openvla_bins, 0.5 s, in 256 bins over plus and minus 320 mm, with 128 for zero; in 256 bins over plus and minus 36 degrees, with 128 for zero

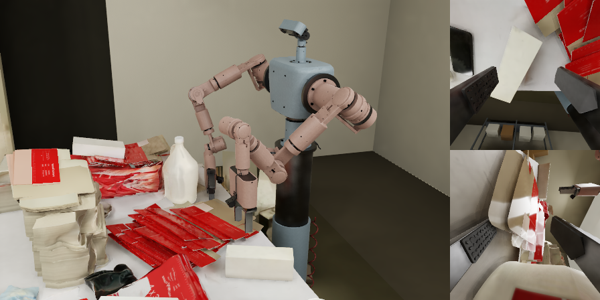R -58 194 2050, 9 61 -78, 3 -79 -61, 81. L 62 247 1540, 2 94 33, -34 -30 89, 82. Camera 941, 0 -94 -34

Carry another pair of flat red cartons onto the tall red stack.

129 132 119 128 128 128 255 128 128 128 128 128 128 255
